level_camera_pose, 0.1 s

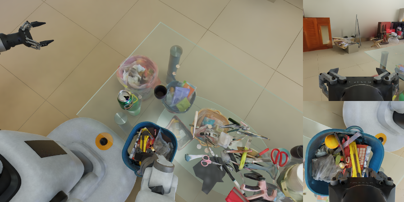R -35 894 60, -19 91 37, -95 -27 18, 38. L -463 836 577, 85 27 46, 48 0 -88, 102. Camera 1001, 0 96 28, 100 0 0
R491724265481591537405473518038 L384709394585527546548500412102

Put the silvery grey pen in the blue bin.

R496718265482591538405474518019
